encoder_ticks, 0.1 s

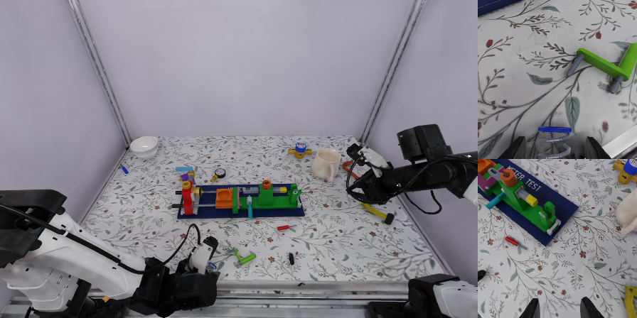R joints 10 57 52 -48 -21 -24, 249 -290 205, 50 44 -74, 66 -75 0, 33. L joints -89 94 31 0 -38 -52, 109 104 17, 63 -34 -70, -48 -88 0, 49. Camera -173 6 660, 77 2 -64, 1 -100 -2
2166,2695,2639,1504,1815,1779,33,1039,3123,2404,2043,1618,1460,49

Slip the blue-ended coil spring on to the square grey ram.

2166,2695,2639,1504,1815,1779,32,1042,3124,2399,2049,1622,1466,49
